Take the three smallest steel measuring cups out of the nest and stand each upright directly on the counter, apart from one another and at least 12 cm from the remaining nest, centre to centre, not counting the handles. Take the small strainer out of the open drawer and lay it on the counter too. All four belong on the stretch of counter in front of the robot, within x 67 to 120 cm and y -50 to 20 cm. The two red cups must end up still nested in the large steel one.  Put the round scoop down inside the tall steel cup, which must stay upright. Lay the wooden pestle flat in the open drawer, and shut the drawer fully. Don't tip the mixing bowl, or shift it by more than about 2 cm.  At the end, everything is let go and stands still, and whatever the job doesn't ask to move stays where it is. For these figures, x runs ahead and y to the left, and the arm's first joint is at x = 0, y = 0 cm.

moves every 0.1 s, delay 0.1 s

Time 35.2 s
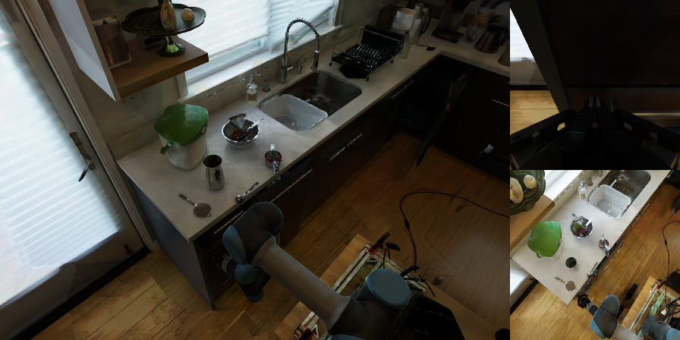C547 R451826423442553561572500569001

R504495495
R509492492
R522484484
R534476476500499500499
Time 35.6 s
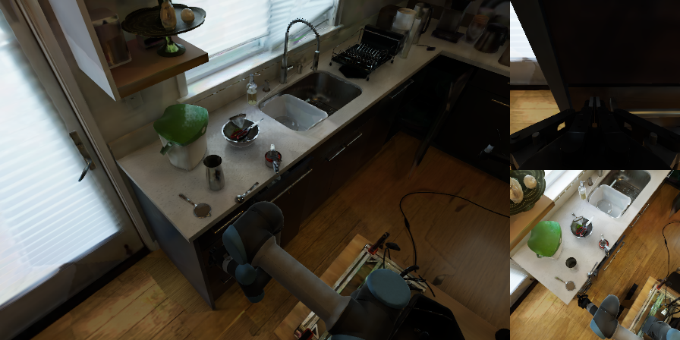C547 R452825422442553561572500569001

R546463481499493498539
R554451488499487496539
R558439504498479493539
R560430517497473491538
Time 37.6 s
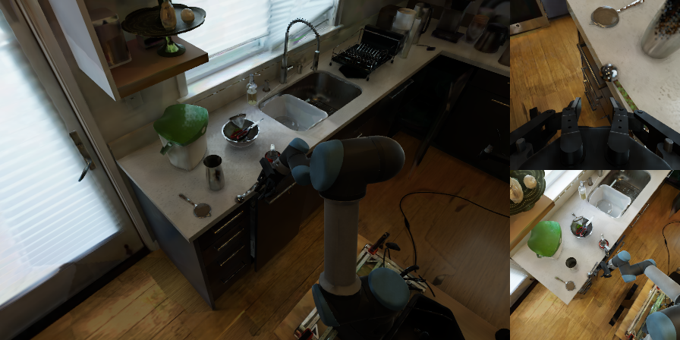C547 R507758462451585480456496590040

R501489575507460483500
R499494560506469487500
R499497539504480491500
R499500523502488495500
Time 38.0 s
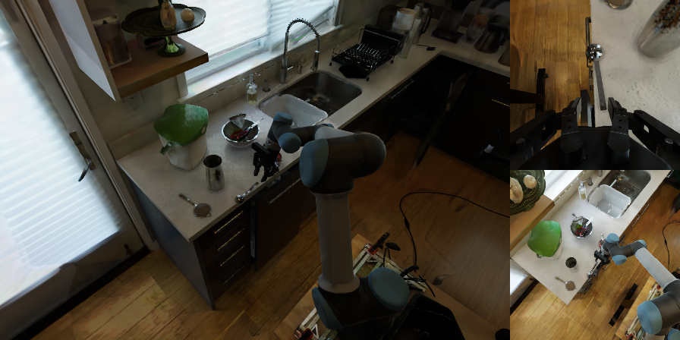C547 R507755480471592473430498571040

R499501512501493497500
R499502505500497498500
R499503502
R499503501
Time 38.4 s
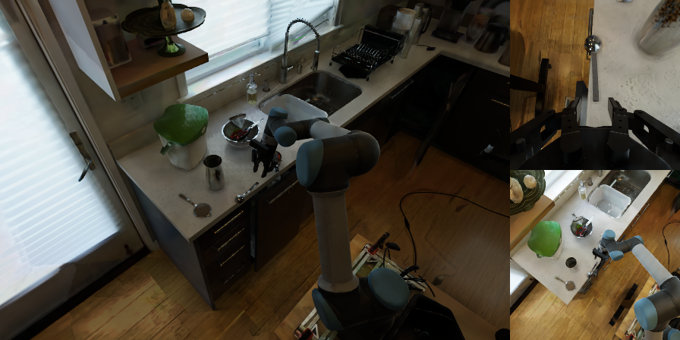C547 R507755483474593473426499568040

R499503500
R499502500
hold
hold
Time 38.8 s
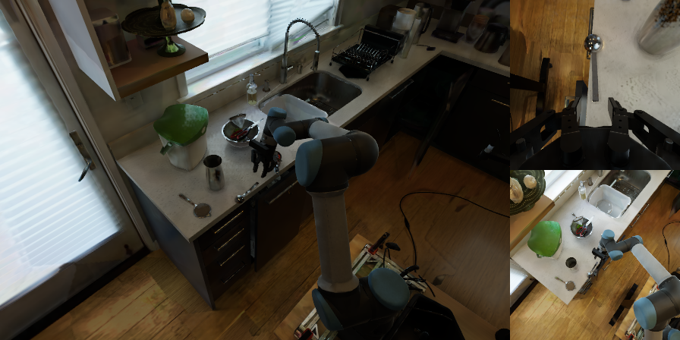C547 R507755483475593473426500567040

hold
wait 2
R498506497500499501488
R495513495500498501488
R492523492500497501488
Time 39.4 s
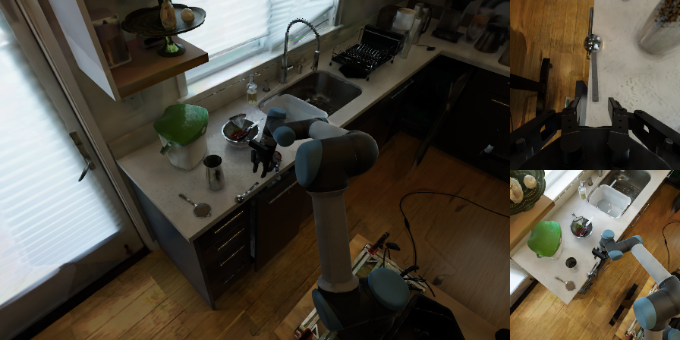C547 R507756483475593472426500567040

R490531489500496500490
R491531490500496500500
R493529492
R496525495
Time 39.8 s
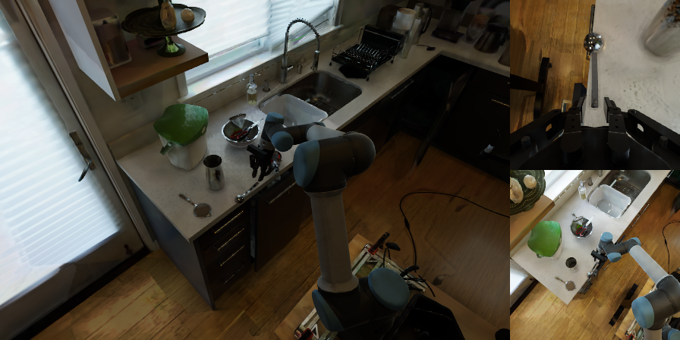C547 R504762481476593472424500565028

R498522497
R499517498
R500512498
R500508498500500500472
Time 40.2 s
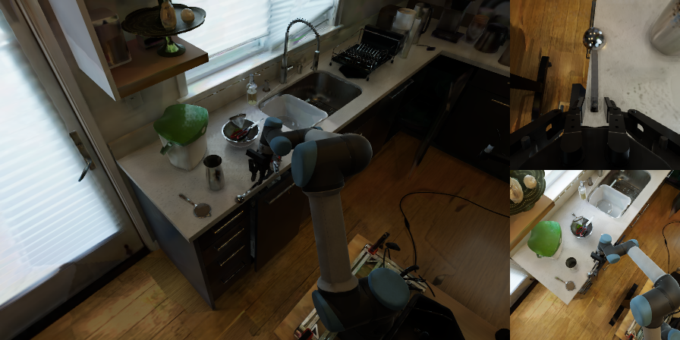C547 R504766480476593472424500564028

R501505498500500500472
R501503499500500500472
R500502499
R500502499499500500486
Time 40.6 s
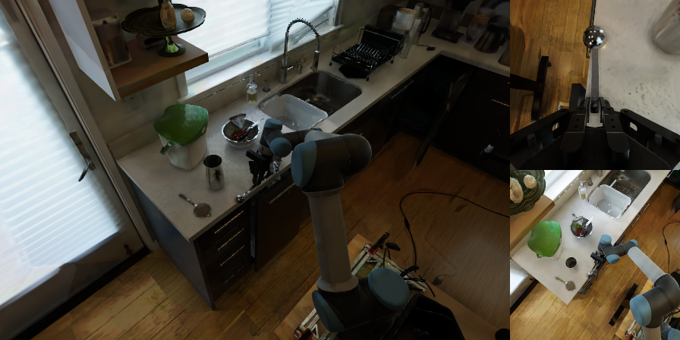C547 R504768480476593472424500564009

R500501499499500500491
R500501499499500500491
R500501500500500500491
hold
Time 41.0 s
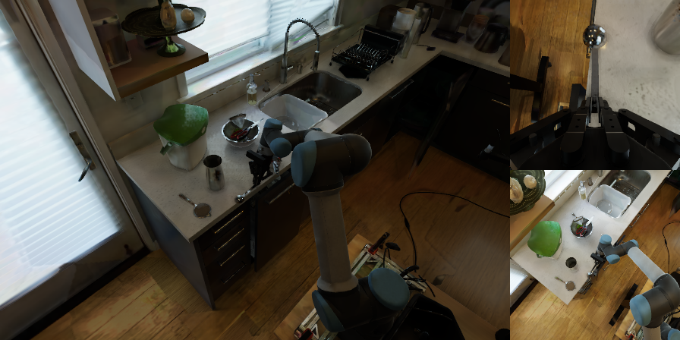C547 R504768480476593471424500564010

R501494500
R501487500
R497467501503500497491
R493447503507501493491
R486425507514502488491
R480409509519503484491
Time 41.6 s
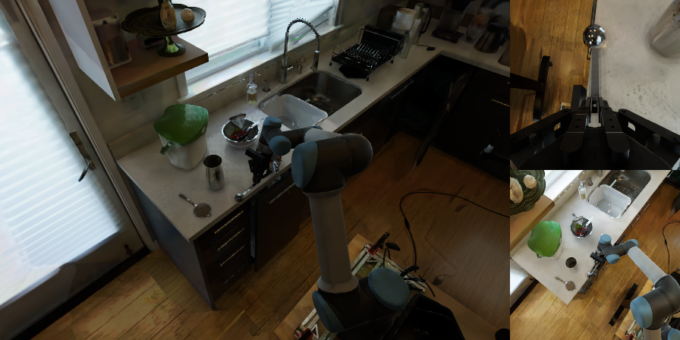C547 R503761480479594474424501565010

R476399510523503480491
R473393509526503478491
R471389507527504477491
R470387505528504476491
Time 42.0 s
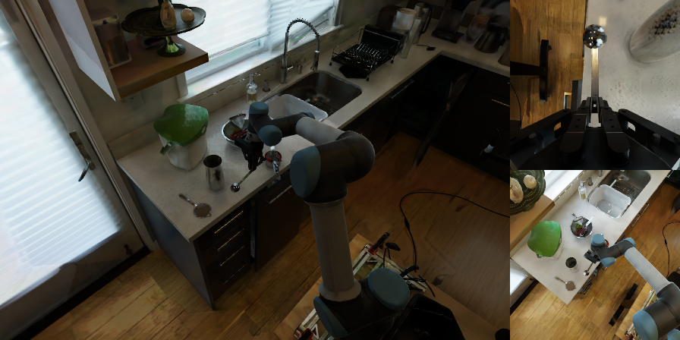C547 R497739482495600492425502566010

R467387504528504476491
R465387503528504476491
R458397507527504476491
R452407510526503477491
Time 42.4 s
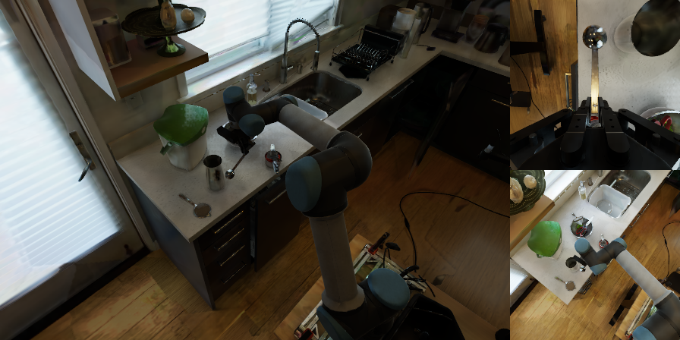C547 R491717483513598512427502569010

R444429517524503479491
R438448522521503481491
R445465522517502485491
R453477519513502488491
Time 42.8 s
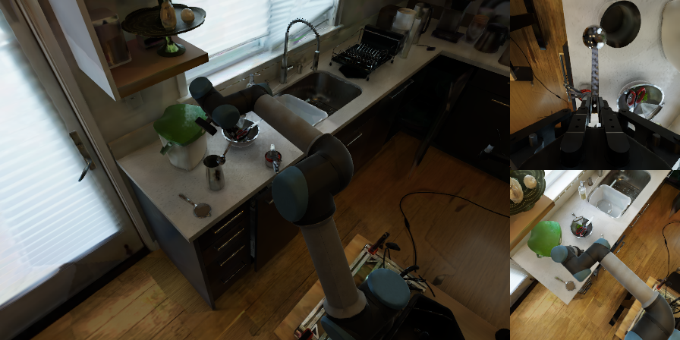C547 R478699487531590530429501571010

R468486513509501492491
R480491508505501495491
R490494504503500498491
R495496502
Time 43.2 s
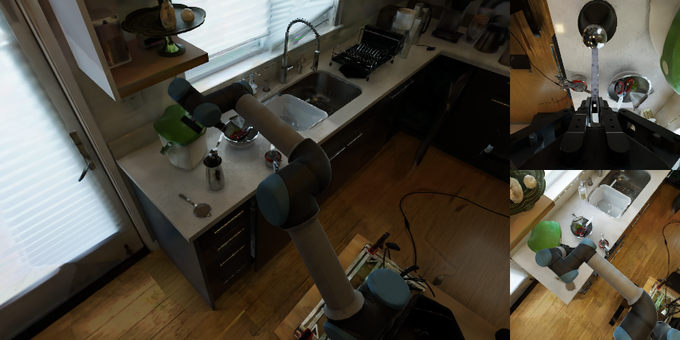C547 R469696490539585537430500572010

R498497501
R499497500
R499498500
R500498500
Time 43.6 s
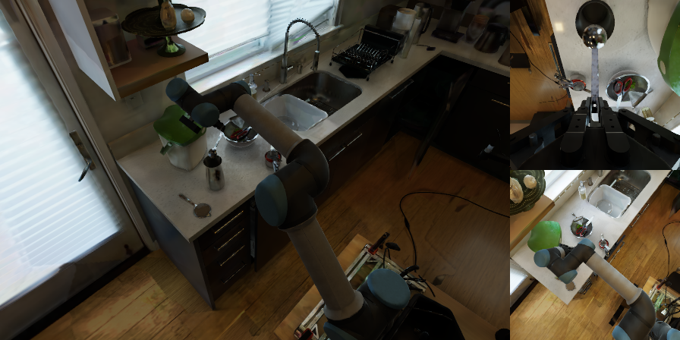C547 R468695491539584538430500572010

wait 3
R498505498502500498491
R497511496503500496491
R492526491508500491491
R487539486512500487491
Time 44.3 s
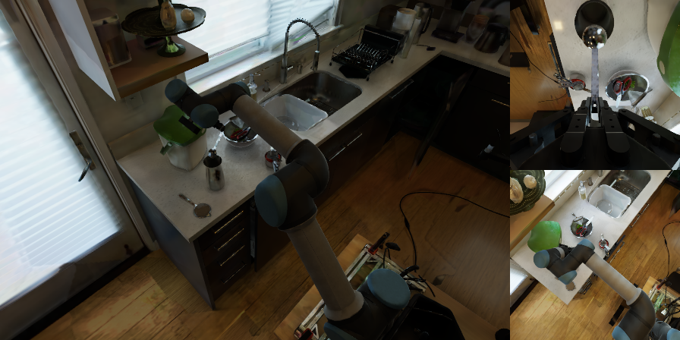C547 R468696490540582540430500572010

R483552482516500483491
R481560480518500481491
R482563481517500482491
R484563483515500484491
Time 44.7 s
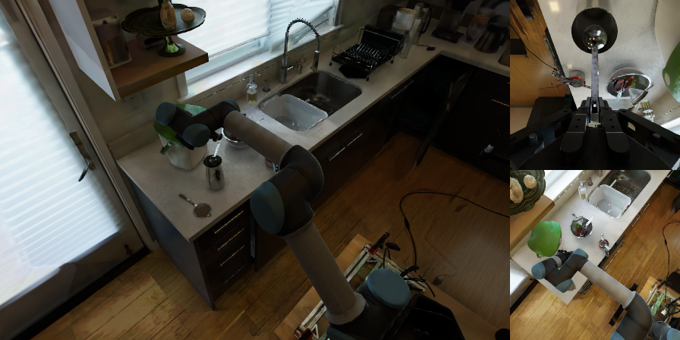C547 R464706487549572548430500572010

R487558486512500487491
R490553489510500489491
R492546491508500491491
R493539492507500492491
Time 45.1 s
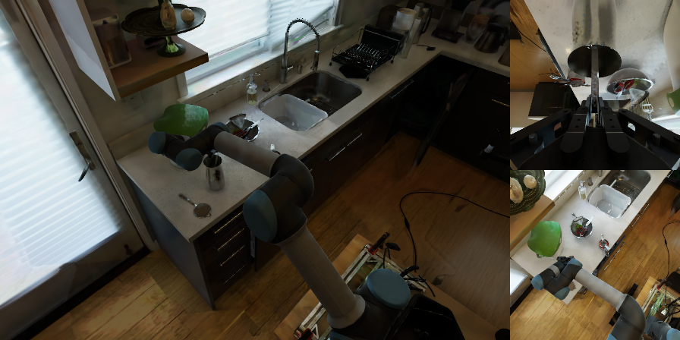C547 R461719484557560556430500572010

R494533493506500493491
R495528493505500494491
R496521495504500496491
R498515496502500497491
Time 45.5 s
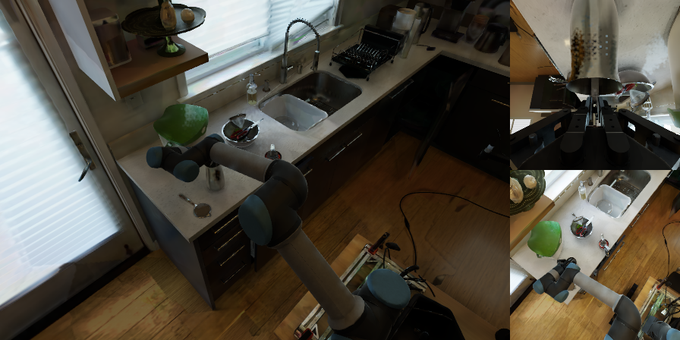C547 R459728482561553559430500572010

R499510498501500498515
R500507499500500499515
R500506499500501499515
R501505499500501499515
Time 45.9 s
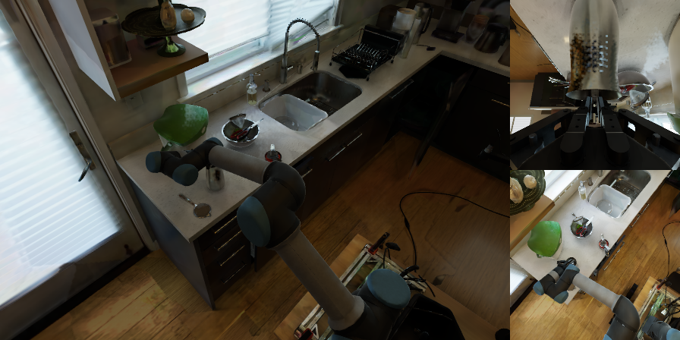C547 R459729481561552560430500572018

R501504499500500499506
R500502500
hold
hold
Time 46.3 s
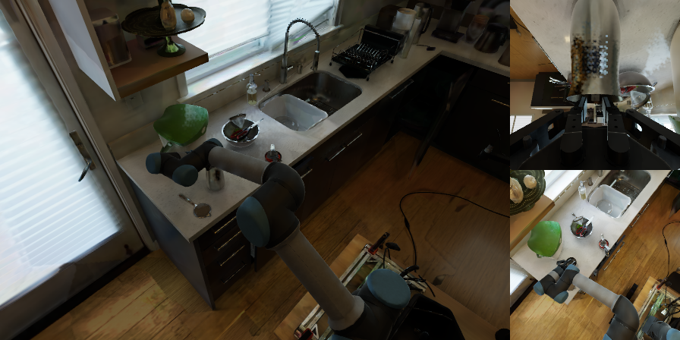C547 R459730481562551560430500572024

hold
R499493499
R498486498
R497471496500502502500
R496456495500503503500
R504456500499510508500
R512459505498516513500
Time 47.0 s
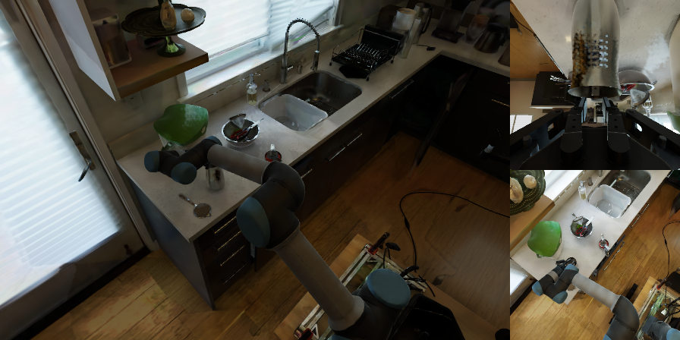C547 R458725480562552559431500573024

R527471515497528522500
R540482525496537529500
R550492532495546535500
R557498537494551539500
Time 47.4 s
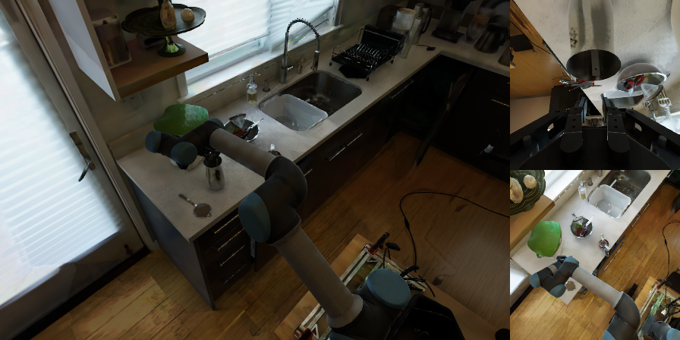C547 R464719485563565542450492586024

R560503539494555541500
R562505541494557541500
R564510543497559540500
R565513544499561538500
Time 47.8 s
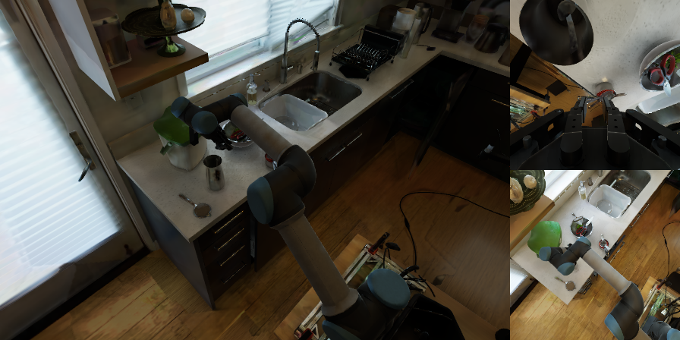C547 R479721494549586512497488599024

R566517546502563534540
R567520547505565531540
R568526548508566526540
R569531549510567522540
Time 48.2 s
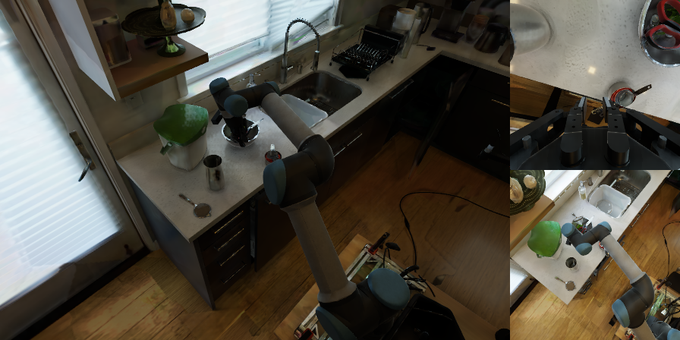C547 R492726504528596495544492590032

R570537549511568517526
R571541549512569513513
R568541547511567510500
R565540544511564508500
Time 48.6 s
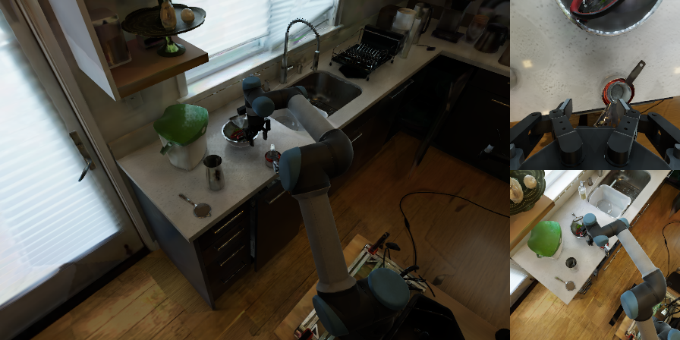C547 R509737515509599493586496552065

R553531536509552506500
R542523528507541505500
R528513519505527503500
R517505511503517502500
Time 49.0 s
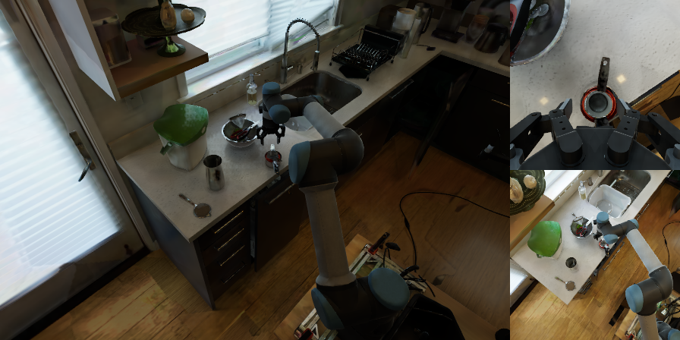C547 R522746524502600498600498508065

R509500506502509502500
R505498503501505501500
R503497502
R502496502
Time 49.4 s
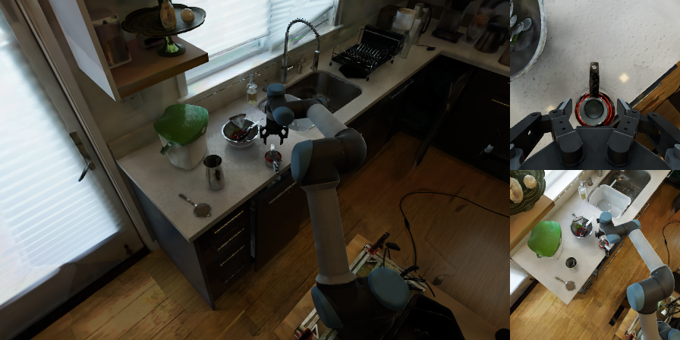C547 R525748526500600499600500498065

R501495501
R501495501
R500496501
R500497500
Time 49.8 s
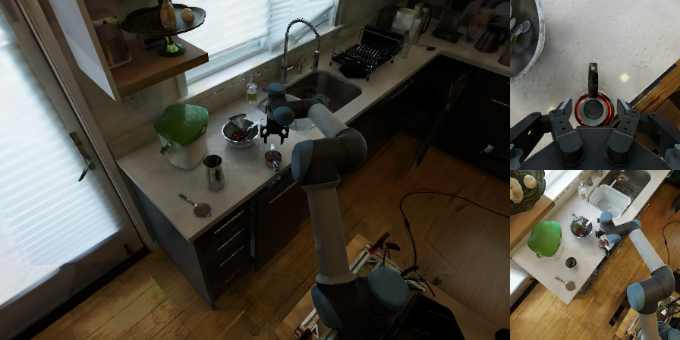C547 R525747526500600499600500497065

hold
hold
hold
hold
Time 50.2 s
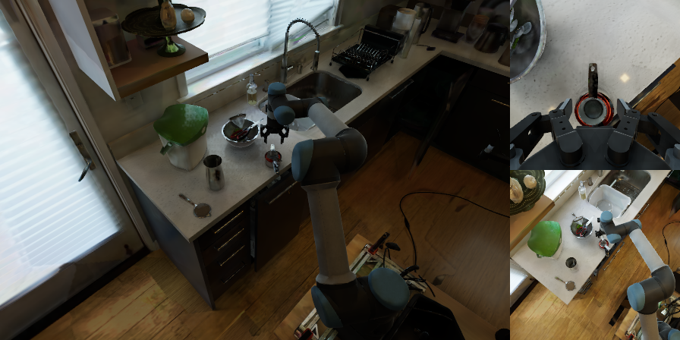C547 R525747527500600500600500497065

hold
hold
R499506503500499500466
R499511507500499500466
R498522515500499500466
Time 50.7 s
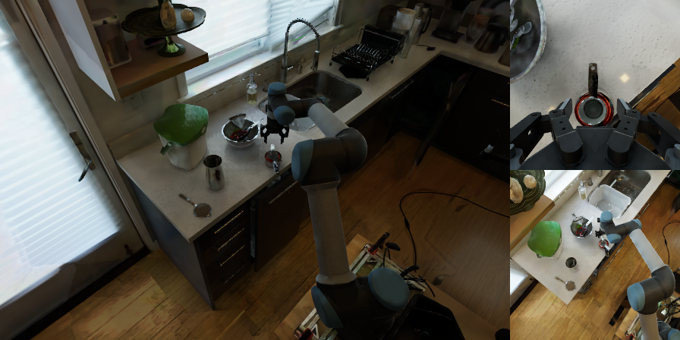C547 R525747527500600500600500497064

R498532522
R498534521500500500480
R499534519500500500494
R500530514
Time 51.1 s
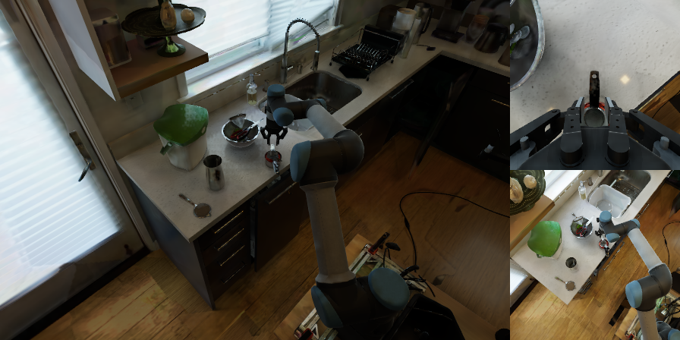C547 R524753531500600500600500498031

R500528509
R500525506
R500523504
R501518502
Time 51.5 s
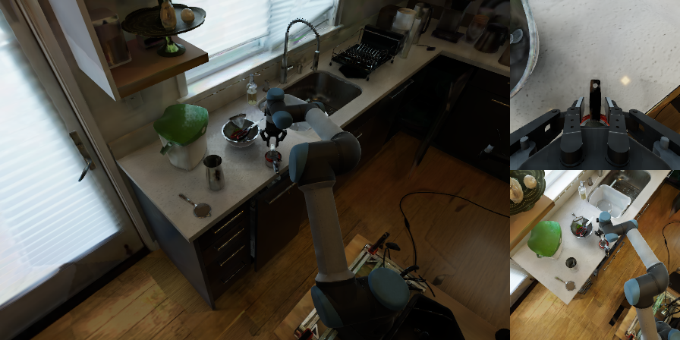C547 R524758533500600500600500498031

R501513502
R501511501499500500469
R501509500499500500469
R501508500499500500469
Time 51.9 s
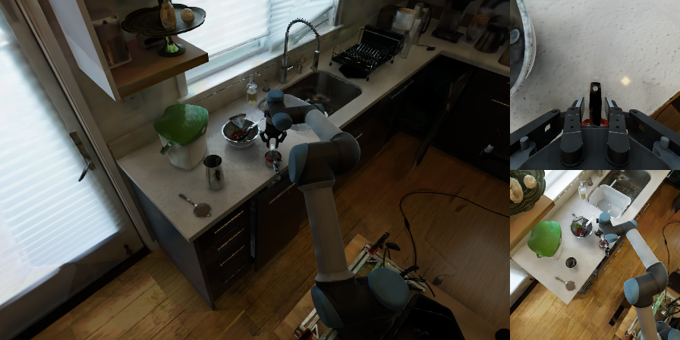C547 R524759533500600500600500498031

R501507500
R501506500500500500482
R500506500500500500483
R500499502500500500483
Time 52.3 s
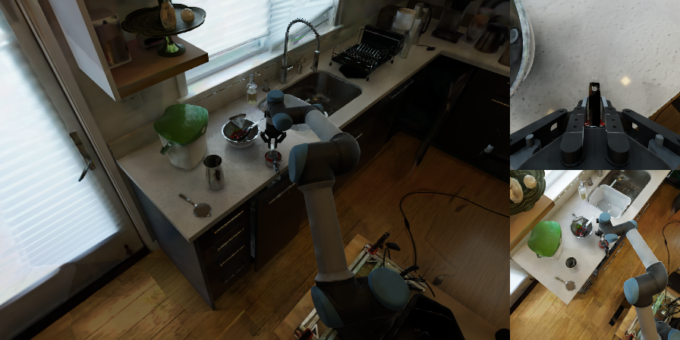C547 R524760534500600500600500498017

R500493503
R500483506
R499472510
R499469511
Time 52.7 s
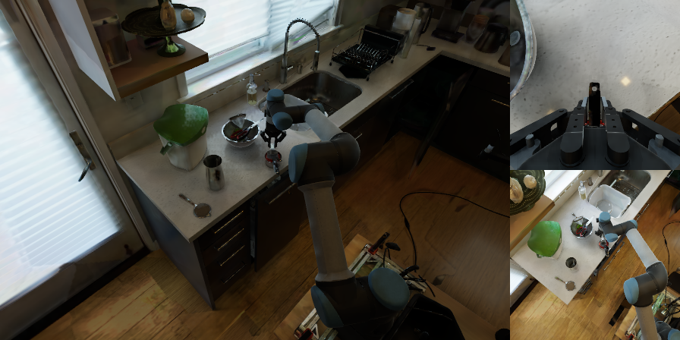C547 R524757535500600500600500498017

R499468511
R499476508
R499484505
R500491503
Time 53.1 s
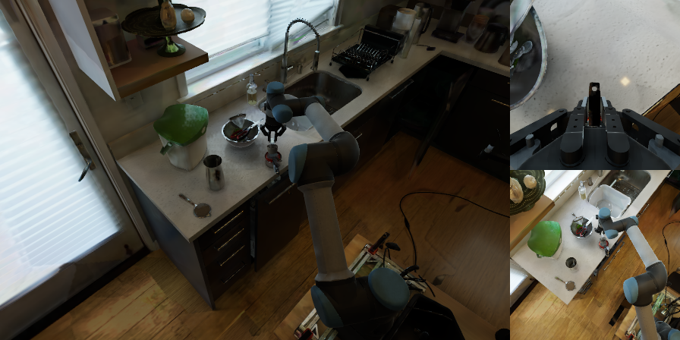C547 R524751537500600500600500498017

R500496502
hold
hold
hold
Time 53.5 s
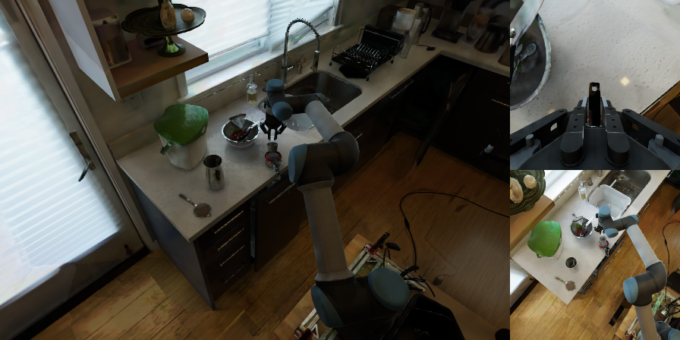C547 R524749538500600500600500498017

R500502499
R500502499
hold
hold
hold
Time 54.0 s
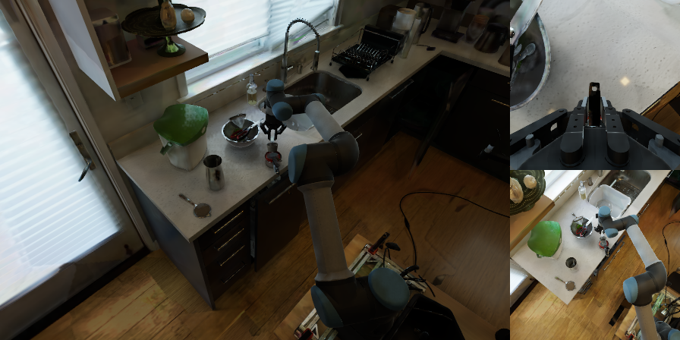C547 R524749538500600500600500498017

hold
hold
R500498500
R500498501
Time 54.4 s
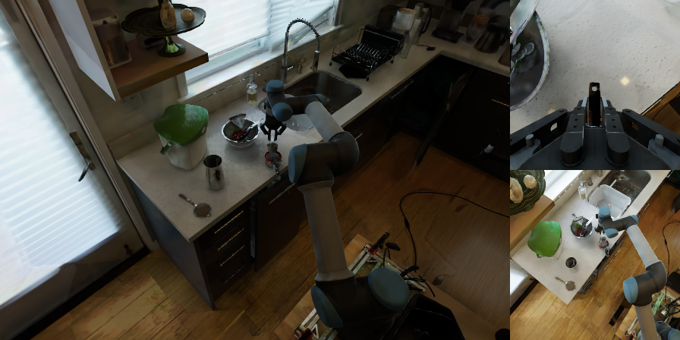C547 R524750537500600500600500498017

R500497501
R503497507503498500490
R506497514505496501490
R514499532512491503490
R522501549518486505490
R529508565523483506490
R535515576525481506490
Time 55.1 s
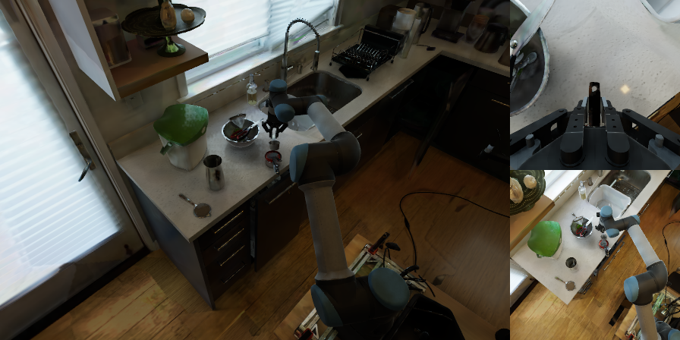C547 R527749546496599511600503506017

R532524569522483505490
R528531559518486504490
R520534540512490503490
R512535525507494502490
